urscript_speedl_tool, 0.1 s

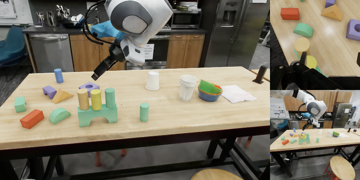R -124 283 610, -61 76 23, 34 -1 94, 87. Camera 487, 1 50 87, 100 -3 0

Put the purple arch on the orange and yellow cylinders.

speedl(in_tool([0.115, 0.004, 0.086, -0.10, -0.29, 0.15]), a=5)
rq_move(0)
